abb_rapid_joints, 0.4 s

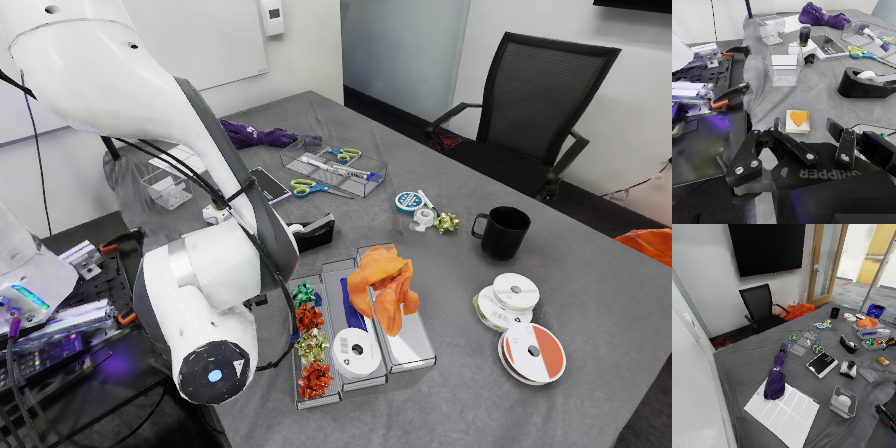R joints -24 41 -35 -121 54 97 4, 302 -251 66, 18 76 -62, 97 -23 -1, 82. Camera 262 -714 603, 41 62 -67, 81 -59 -5
MoveAbsJ [-24.0,40.7,-35.4,-121.5,53.6,96.9,3.6], vmax, fine, tool0;
g_MoveTo 82.2;

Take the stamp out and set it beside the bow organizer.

MoveAbsJ [-26.1,42.7,-34.1,-119.0,52.7,94.3,2.5], vmax, fine, tool0;
g_MoveTo 81.6;
